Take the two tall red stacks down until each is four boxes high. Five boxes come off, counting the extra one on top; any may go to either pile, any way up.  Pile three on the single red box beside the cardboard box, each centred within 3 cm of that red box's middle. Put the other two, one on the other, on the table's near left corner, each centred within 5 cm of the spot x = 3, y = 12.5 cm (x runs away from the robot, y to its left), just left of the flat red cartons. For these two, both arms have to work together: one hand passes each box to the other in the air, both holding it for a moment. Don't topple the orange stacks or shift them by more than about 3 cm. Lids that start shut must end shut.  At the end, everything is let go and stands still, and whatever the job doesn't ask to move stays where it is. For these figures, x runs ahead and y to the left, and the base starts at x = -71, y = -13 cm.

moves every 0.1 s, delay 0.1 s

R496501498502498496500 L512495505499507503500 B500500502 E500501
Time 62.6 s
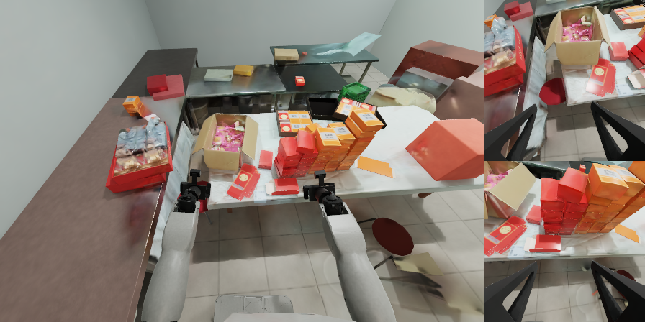C551 R587685359509561579599484501089e579653208 L443683362495562579599512497089e448653211 E500551

R495500497503496492500 L525491510498515506500
R493502495504495490500 L528486515498518508491
R498502494504496489500 L521483517499517509491
R498501495504497489500 L520483517499517509491
R497500495504496489500 L523485516498517509500
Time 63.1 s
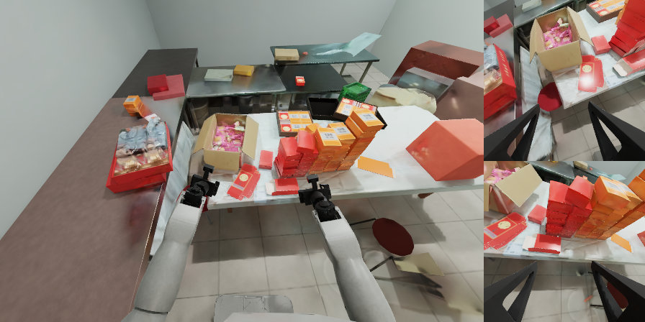C551 R582686357511555582595471506089e581653204 L458679366509564576593522470079e437650217 E500551

R494500496504495490500 L523485516498517509493
R496501495504496490500 L522485517498517508495
R497500496505496489500 L521484518498516508493
R496500496505496489500 L520483519499516509495
R495502495504496490500 L523483518499517509493
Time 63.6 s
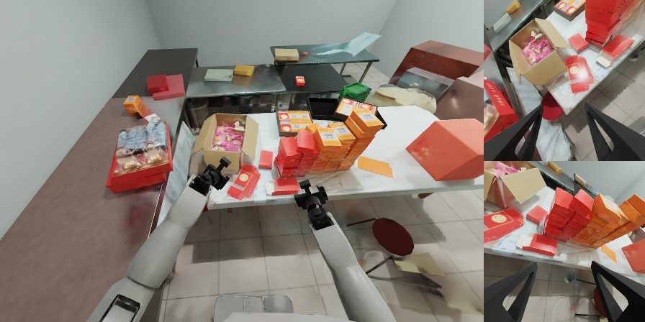C551 R578686355514547587588454511089e585652200 L473674371523570568575532442067e423644233 E500551

R496502495504496490500 L523484518499517508495
R496501496504496490500 L521483520500516508493
R496500496504496489500 L522483521501516508495
R495500496504495489500 L524485520501517508493e500483537
R495501496504495490500 L524486519501517507495e504484536
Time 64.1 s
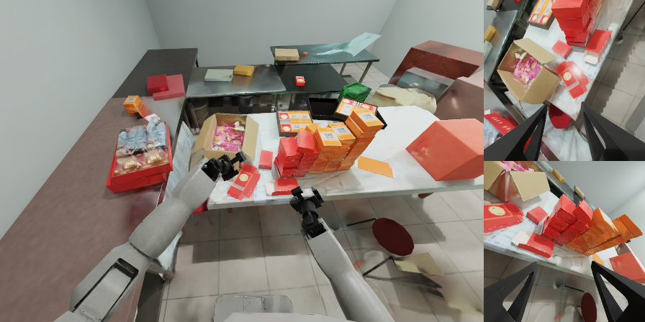C551 R573688352514538591578439514089e589651198 L488669377532575557546540421055e417635252 E500551

R497501497504496490500 L526488518501517507493
R496500497504496490500 L528489518501517507495
R494500497505495490500 L529488519501517507493
R494500496505495489500 L529487519502517506495
R496501496504496489500 L529488518503518506493
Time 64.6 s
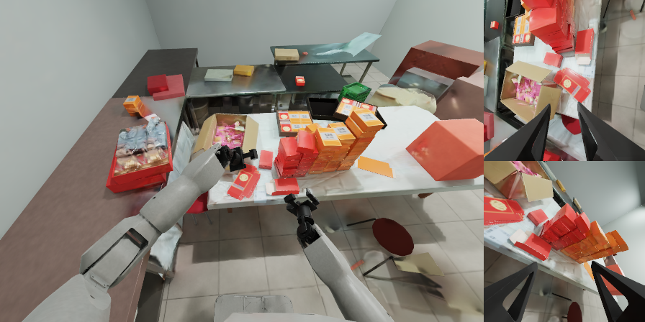C551 R568688350512529595565425515089e593650197 L501666384538580546513545412043e420626268 E500551

R496501497504496490500 L529491517502518506500
R495500497504496490500 L530493516502517506493
R494500497504496490500 L531492517503517505495
R494499498505496489500 L531493516503518505493
R495500498505495489500 L530494516503518506500
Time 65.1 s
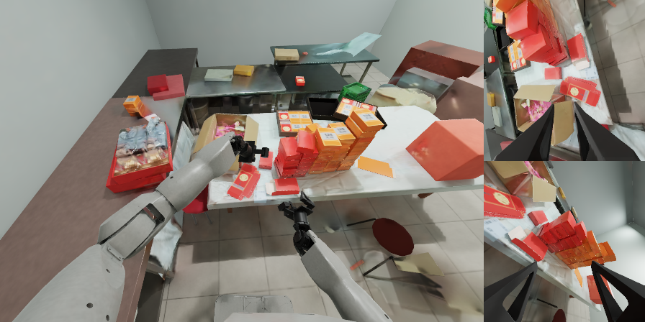C551 R563690346509522597549414514089e596649196 L515665390543583536479548415031e429618282 E500551

R495500498504495490500 L530495516503518506494
R496497500505496490500 L532494515503518505500
R496497500505496490500 L532495515504518504493
R494498499505496490500 L532496514504518504495
R495498499505496489500 L531498514503517505493
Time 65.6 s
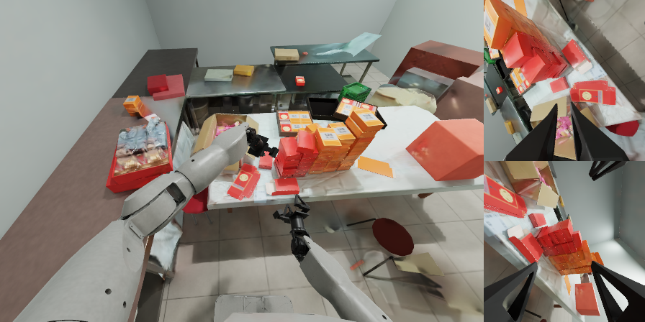C551 R558692344503514599533406512089e600648197 L529665396545585526448549430020e442610293 E500551

R495499499505496489500 L532497514503517505500
R495498500505496489500 L533495514504518505494
R496498500504496490500 L534495514504519505500
R499497502503498494500 L522495510502511503500
R501497502503498494500 L521495508502508502500
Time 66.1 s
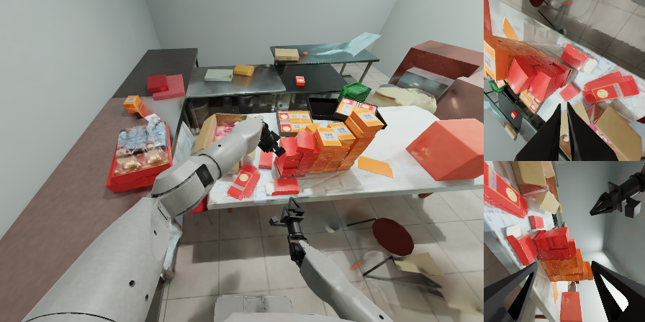C551 R553693341497507600517402508089e602647198 L542666402544588517424546453010e461601301 E500551

R498497501504498493500 L520498508502510502500
R498497501504498493500 L515502508502510504500
R500497503502499496500 L514497504501506502500
R501497503502499496500 L517493503501506501491
R501496503502499496500 L513497503501506501491
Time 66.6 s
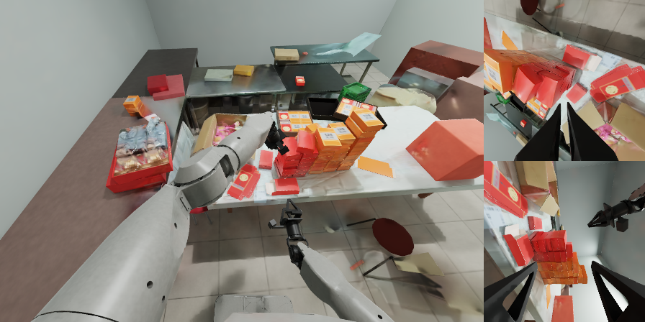C551 R551693340493504600508400505089e604647199 L549666405543589513417545466005e476594303 E500551

R501497503502499496500 L509499505501505502500
R501497503502499497500 L512498503501505501500
R501497503502499497500 L512497503501505502500
R501496503502499496500 L514496502501505501500
R501499502503499496500 L513500503502504501500
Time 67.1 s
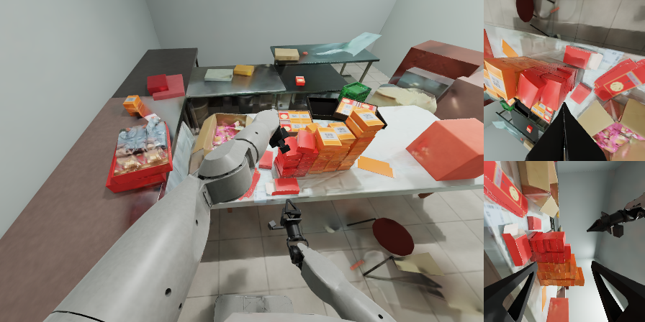C551 R551693340491503600503400503089e605647200 L553665406542590510413543475000e490588303 E500551

R502502502502500498500 L507504502
R501501502e504511500 L501503501e497509502
R502498503e504509500 L505500499e490510504
R502499503 L502503501
R503499503 L493507501
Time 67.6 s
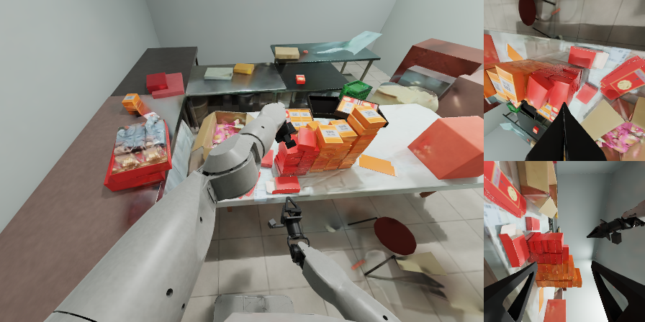C551 R550686347491501600502400502089e608645207 L558657414543590510412544480000e494583311 E500551

R503499503 L497504499
R502499501 L502501499
L502501500e504499500
hold
L504498499
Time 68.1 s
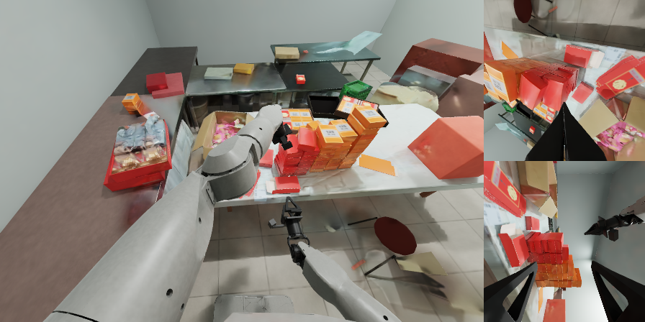C551 R551686347491501600501400501089e608644207 L554660414540591510412542478000e493584311 E500551

L504497500
Le502500500
L497504501
L497504500
L499503499
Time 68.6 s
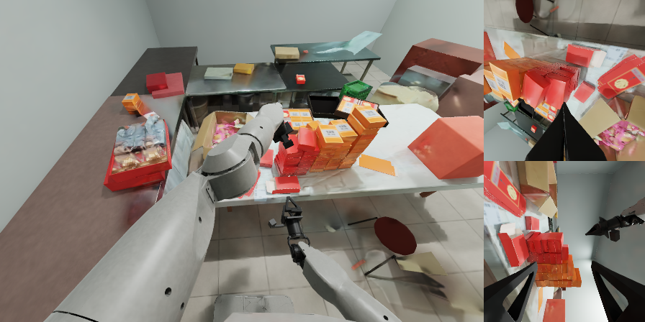C551 R551686347491501600501400501089e608644207 L555658415541591511412542479000e494583311 E500551

L505500499
hold
L499502500
hold
hold
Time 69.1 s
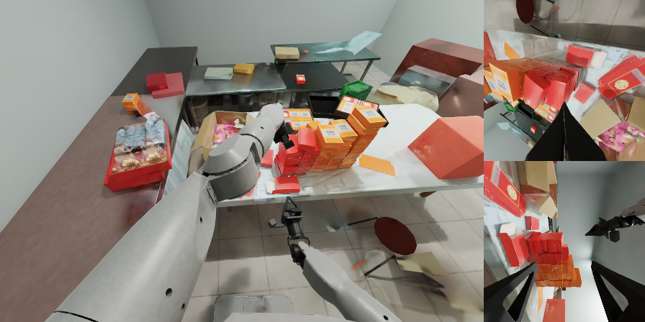C551 R551686347491501600501400501089e608644207 L557658414542590511412543479000e494583311 E500551

L498503500
L498503500
L498502500
L498502500
hold
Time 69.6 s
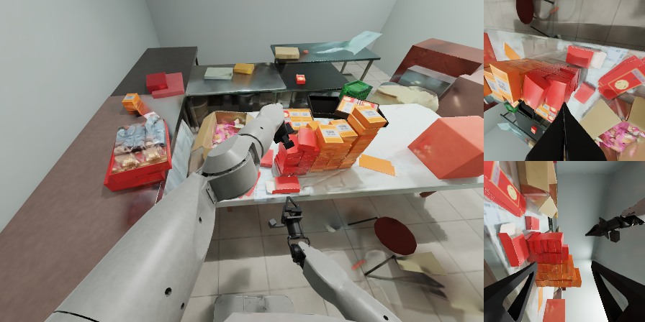C551 R551686347491501600501400501089e608644207 L556658414542590510412543479000e494583311 E500551

hold
hold
hold
hold
hold
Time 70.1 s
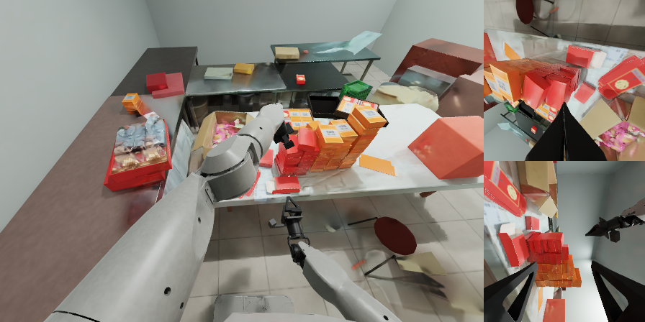C551 R551686347491501600501400501089e608644207 L556658414542590511412543479000e493584311 E500551

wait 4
Le512496498 B505499498
Le512496498 B510498497
L501501498 B514498495
L506498498 B518497495
L503497500 B519496494
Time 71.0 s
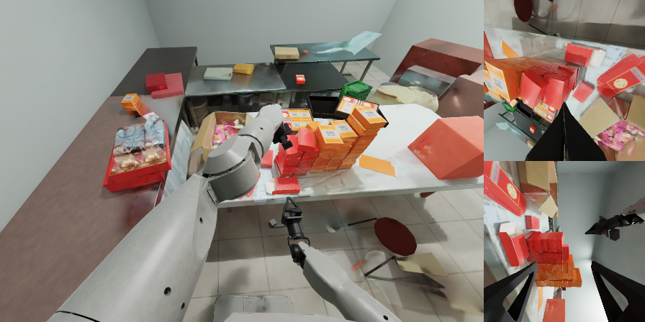C551 R552687342492502600500400502089e608645201 L556660409541591511412542479000e495584305 E500551

L501498500 B519496494
L499498501 B519496494
L498499501 B519496495
L499498501e497500502 B519496495
L501497501e497501502 B519496494
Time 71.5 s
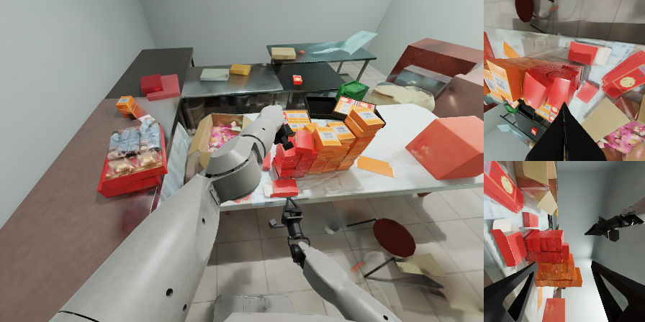C551 R549688341490501600500400501089e607646201 L553661408541591511412542478000e494584303 E500551

L500496502 B519496494
B519496494
L496504499 B520496494
L496503500 B520497495
L498502500e504499500 B520497495
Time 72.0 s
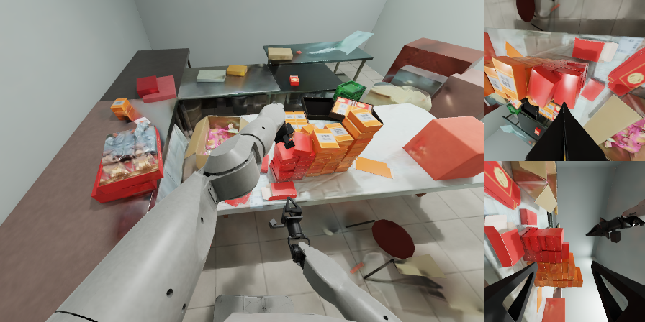C550 R553682341490501599500400501089e611640201 L557653408541591511412542478000e497578304 E500551

L500502499e507498499 B519497495
L503499498 B519496494
L508496498 B519496494
L503498499 B519496494
B519496494
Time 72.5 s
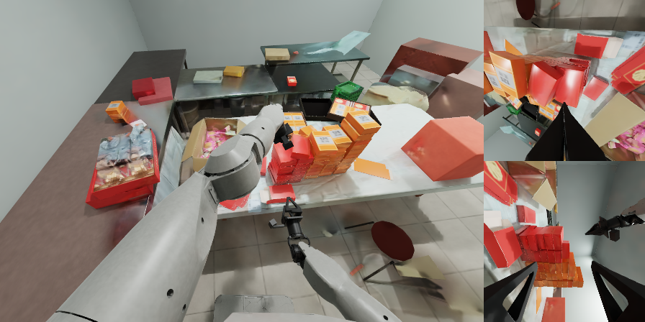C551 R553688341491501600500400501089e610646201 L558660409541591511412542479000e497584305 E500551

L498500501 B519496494
L496501501 B520496494
L497500501 B520496494
B520496495
L502498499e498501501 B520496495
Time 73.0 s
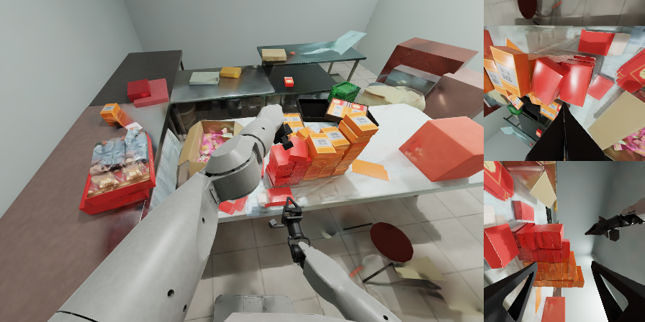C551 R552686342491501600500400501089e609644202 L556659410541590511412543478000e497582305 E500551

L501498500e498501501 B519496494
L499496502 B519496494
L499495503 B519496494
B519496495
B519497494
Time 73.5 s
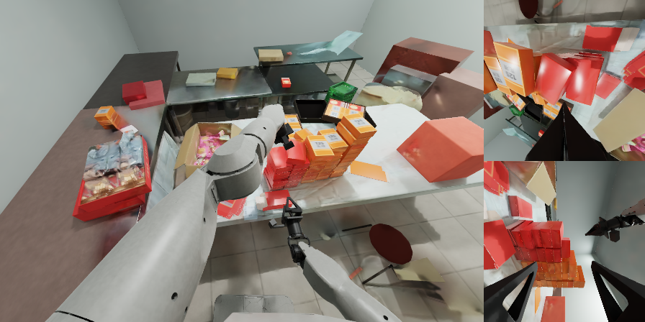C552 R551687338492501600500400501089e607645197 L557660406541591510412542479000e496583302 E500551

B519497494
B519497494
B520496494
B520496495
B520496495
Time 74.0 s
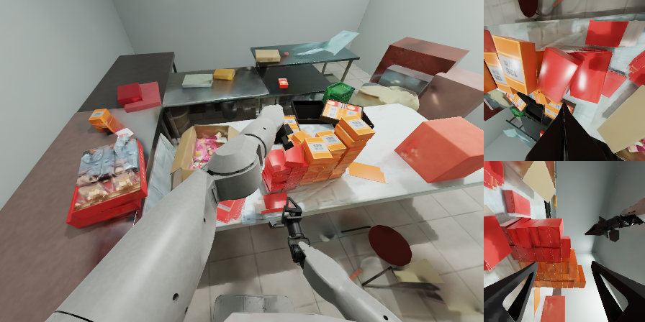C551 R548687343491501600500400501089e605645203 L552660410541591510412542478000e492584306 E500551

B519496494
B519496494
B519496494
B519496494
B520496494
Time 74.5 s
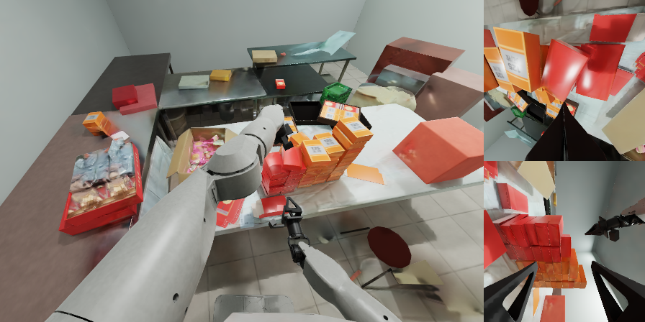C551 R550688342491501600500400501089e607646202 L554661410541591510412542479000e495584306 E500551

B520496495
B520497495
B519497494
B519497494
B519496494
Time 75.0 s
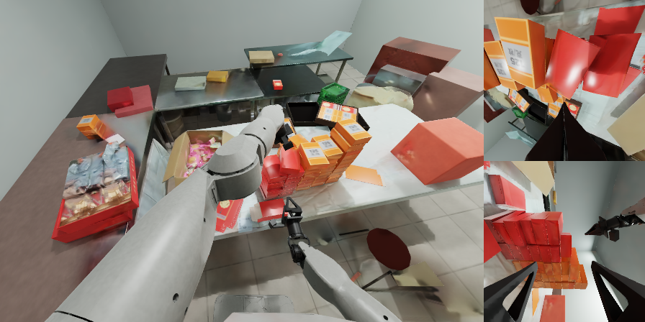C551 R553688343491501600500400501089e610646203 L557661410541591510412542478000e498584306 E500551

B519496494
B520496495
B520496495
B520496494
B520496494
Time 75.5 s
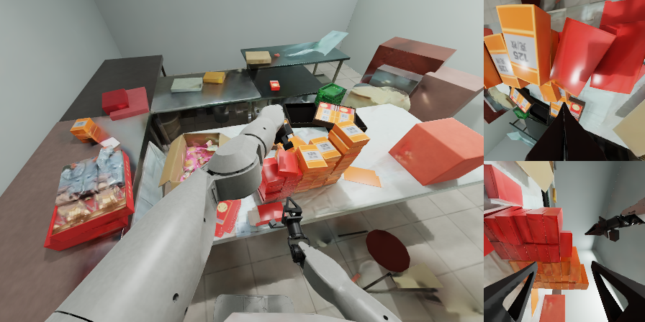C551 R554688338492501600500400501089e611646198 L559661405541591510412542479000e499584302 E500551

B519496494
B519496494
B519497494
B519497495
B520497494
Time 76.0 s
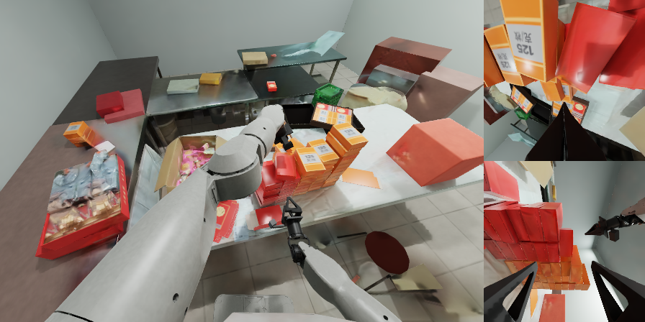C550 R552687343492501600500400501089e607645202 L556660410541591510412542479000e496583306 E500551

B520496494
B520496494
B519496494
B519496495
B514497497
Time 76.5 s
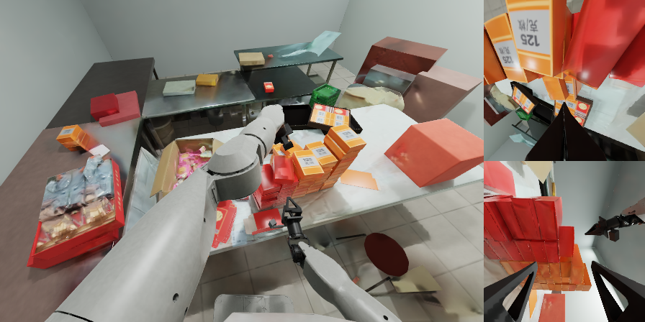C551 R551683339492501600500400501089e606641198 L555656406541591510412542479000e495579303 E500551

B510498498
B505499499
hold
hold
hold
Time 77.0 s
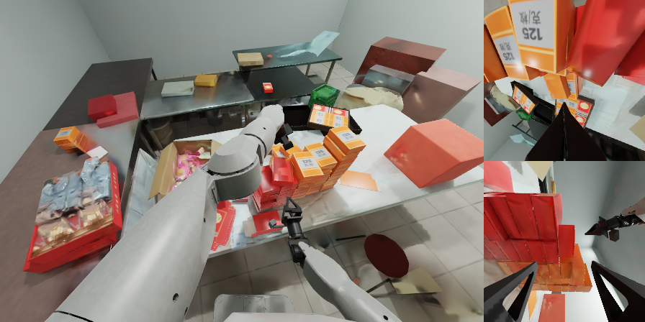C551 R552689340490501600500400501089e611647200 L556661407541591511412542478000e497586302 E500551

L502514500
L502528499501500500500
L502526499499501501500
R503505501 L502532497500501501500
R502506499 L502524501499501501500
R500501498 L501517501
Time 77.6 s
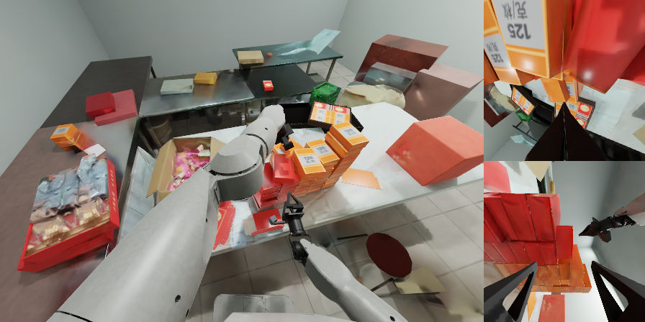C550 R555677347490501600501400501089e616642206 L559658413541590511412543479000e501581308 E500551

R499496499 L502525501
R500496501 L504533501501500499500
R501498500 L503529501499501500500
R500498499 L501527500
R499497499 L501530501
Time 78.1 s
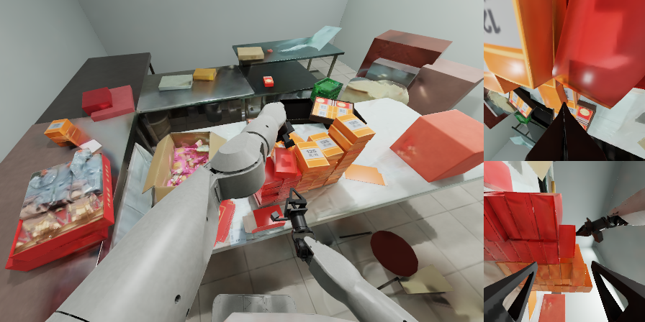C551 R552670340491501600500400501089e617644199 L557659407541590511412543480000e498584303 E500551

R500497499 L502533501
R500496500 L500524496
R500496500 L499514492
R499494500 L499506488498500501500
R499490500 L498499488500500500500
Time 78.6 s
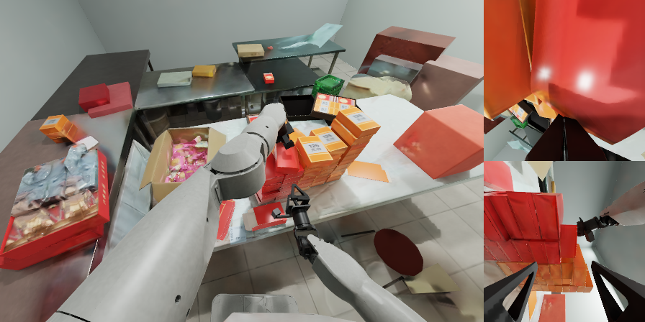C551 R552662339491501600500400501089e618640198 L556660405541591509411542480000e498582301 E500551

R498489500 L498497486498501500500e527467490
R497492499 L500497486499501501500e517472492
R499498499 L503498487500500499500e508478493
R500504499 L496502485498500501500
R500502499 L495501486499499501500
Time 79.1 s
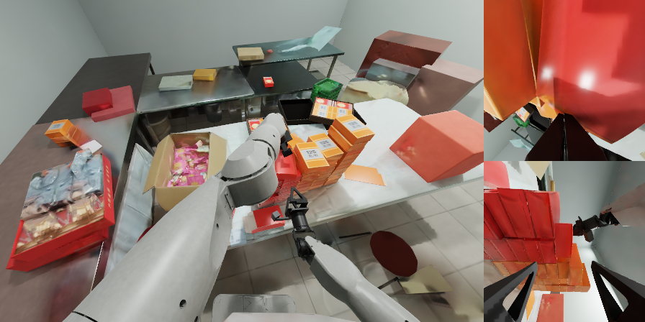C551 R552667343491501600500400501089e616640202 L555667405542590510412543480000e505582301 E500551

R499502500 L495500485
R500503500 L494500483
R499502500 L496499486
R500501500 L496500487
L496500487
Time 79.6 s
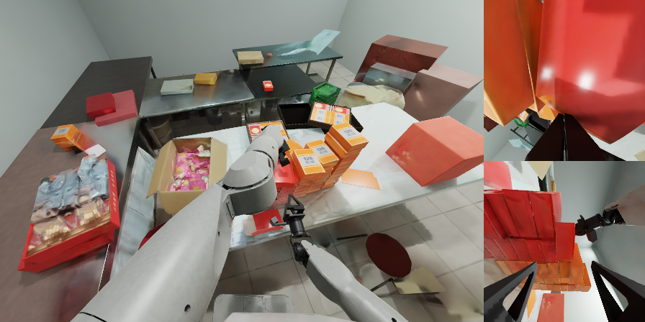C550 R556677346491501600500400501089e615640205 L558676405542590511413544479000e508586302 E500551

R500503501 L496500487
R500504500 L496500488
R499505499 L496500489
R499504499 L496501489
R500503500 L497501491
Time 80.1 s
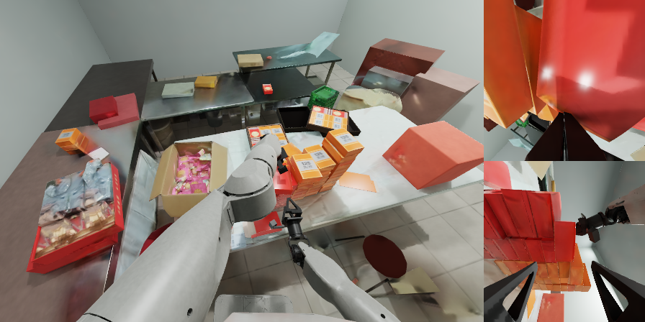C551 R553691342491501600500400501089e609646202 L554690397542590511413544479000e506595296 E500551

L498501494
R501503499 L499502496
R501504499 L499502496
R500503499 L499503496
L499503496
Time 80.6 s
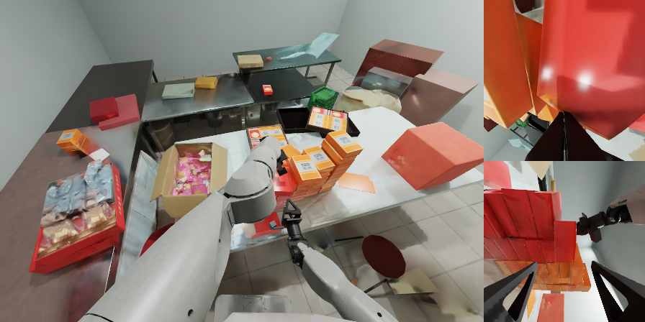C551 R553693340492501600500400501089e605646200 L554691393542590510412543480000e505595293 E500551

L499502497
L499502497
L499501497
L500501498
L499501498
L499500498
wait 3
R495498514500505500491 L499494506
R491497529500509500491 L499489513
R489493528501508500495 L499488514
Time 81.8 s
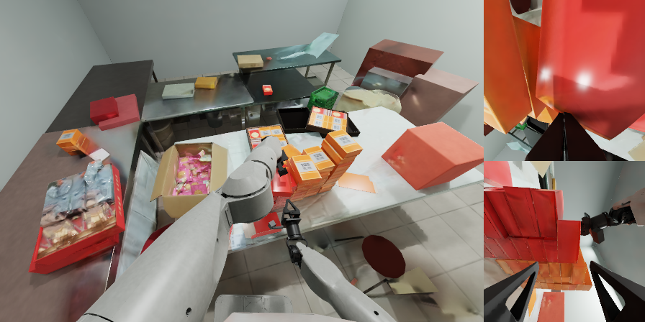C551 R553695342496503600499400503082e603647202 L555691392540591508411540481000e504595294 E500551

R489491527502505501493 L495477514
R494498527501506499493 L495463512e519466500
R499499527499504499493 L494450512
R500492525 L498444513502501497500
R502489517 L497459511504499498500
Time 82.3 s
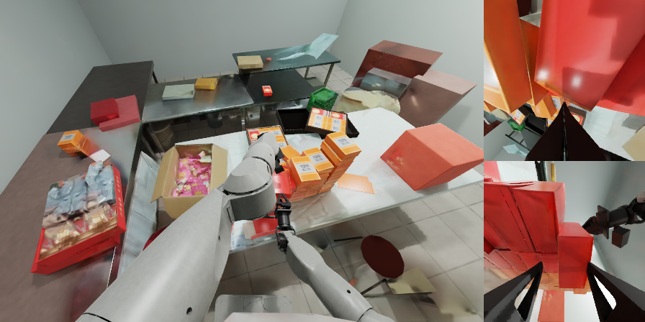C551 R549701357502502600499400502070e593652216 L550689397539592506411540478000e506594297 E500551

R502489508501501500460 L485468511504498499500
R500493501500501500460 L476471511503499498500
R499496499499500500472 L468475511
R498494500500500500487 L472477514
R500497500499500500488 L477479515
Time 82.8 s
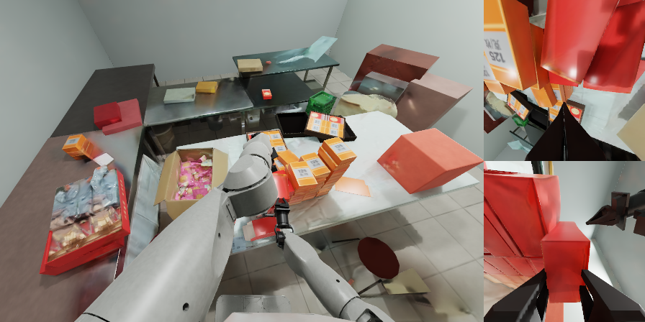C551 R547708358505501600499400501038e581652219 L537690395540591507411541481000e502591296 E500551

R500499499500500500488 L489481514503499499500
R500492500 L493483513502499498500
R499487500 L492484512502499498500
R499485501 L491484513503498498500
R501488500 L489484513503499499500
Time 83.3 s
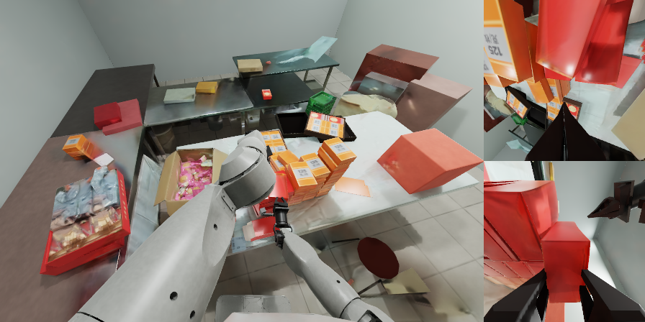C551 R544706358505502600501400502038e581652218 L531688397540591506411541480000e502584299 E500551

R502490500 L494485512503499498500
R502490500 L496485512503499498500
R501490500 L495485512502499498500
R500489501 L494485512502499498500
R501492501 L495486512503499498500
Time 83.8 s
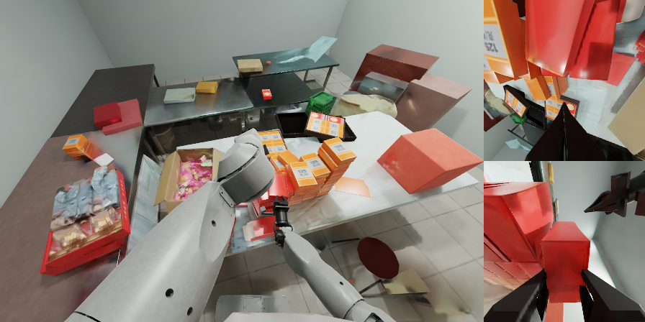C551 R544703358505502600501400502038e583652217 L527687397540591506411540480000e501582301 E500551

R501494501 L498486512503499499500
R502497500 L501487510503499499500e497489504
R502497500 L502487510503499498500
R501497500 L501487511503499498500
R501497500 L503487512503499498500
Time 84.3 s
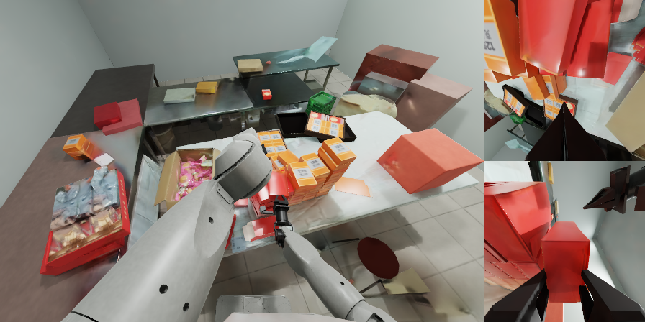C551 R544701358505502600501400502038e584652217 L525687398540592507411540480000e500580302 E500551

R501497500 L502490508
R500498500 L501493505
R500498500 L499496502
hold
hold
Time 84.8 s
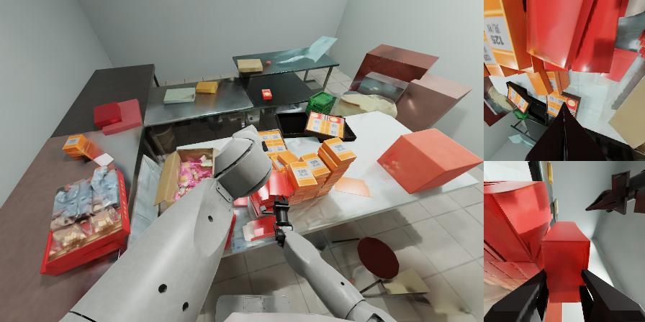C551 R544701358505502600500400502038e584652216 L526684401541591509411542480000e500579302 E500551

hold
hold
L500498502e498500500
L498496507501499500500e494503501
L495495514503499500500e489507502
L494493520504498500500e483511502
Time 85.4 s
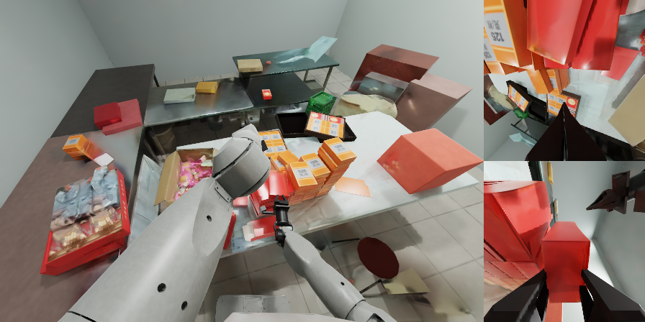C551 R545701358505501600500400501038e584652216 L526682403541591511412542480000e498580303 E500551

L492494521504497500500e478516502
L491495520504497500500e474519502
L492496517503498500500e470521501
L495496513502499499500e466522501
L496498508e465522499
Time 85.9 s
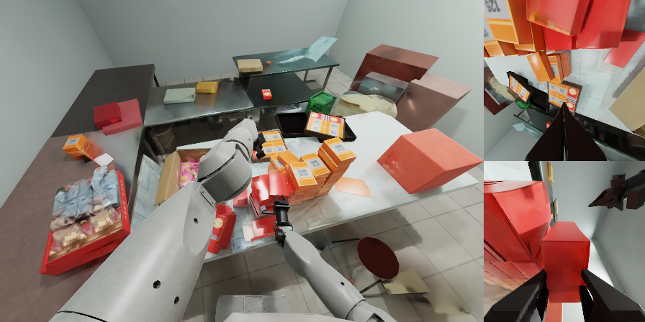C551 R545701358505501600500400501038e584652216 L524678414540590519412544480000e488587304 E500551

L496503500e467522497
L501506493e467522495
L503510485498501499500e466522493
L502513478496502500500e468519493
R499497501 L501512476496502500500e471516493
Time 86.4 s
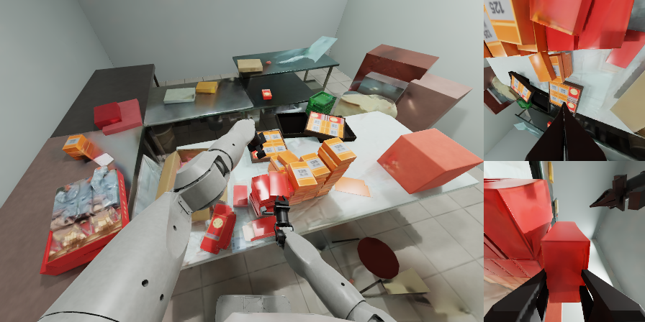C551 R545702358505502600500400502038e584652216 L524679412541589518413544480000e472598303 E500551

L502511475496503500500e474514493
L504511476495503499500e480510494
L502509480496502500500e486507495
L502504487e490505496
L502502494e495502498
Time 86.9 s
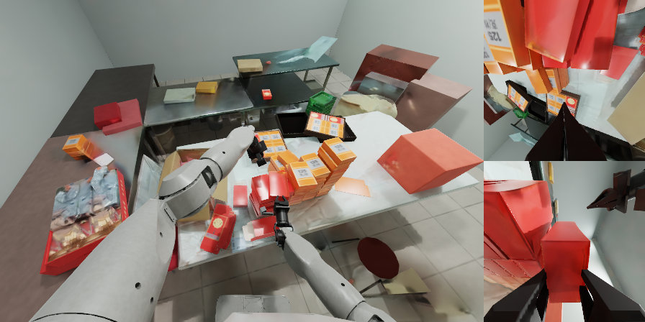C551 R545702358505502600500400502038e584652216 L525683402541591510411542481000e461604300 E500551

L500502497
L501500498
L501499498
hold
hold
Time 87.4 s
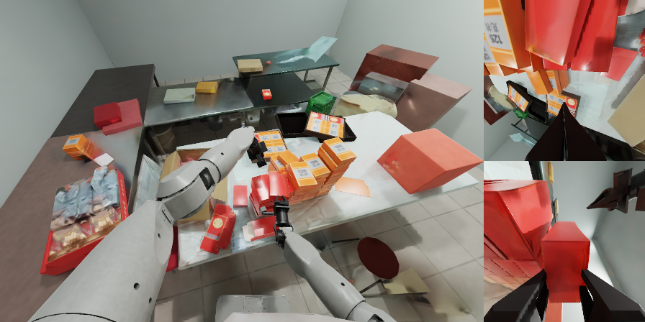C551 R545702358505502600500400502038e584652216 L525684401541591510412542480000e460605300 E500551

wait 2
Le509505495
Le517512491
L503504496e523514488
L507507492e528514487
L507505492e530513487
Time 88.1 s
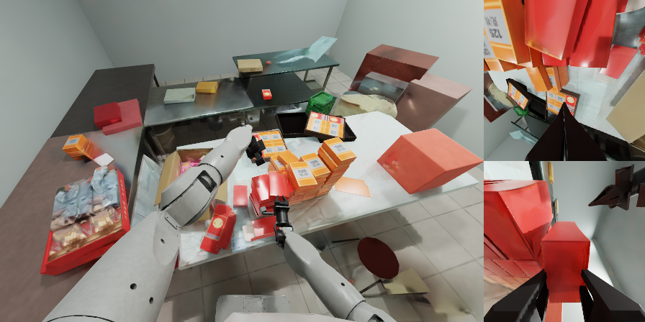C551 R545702358505502600500400502038e584652216 L524682402542590512412543480000e463608297 E500551

L502505494
L497508494
L492505497
L491502500
L492501502
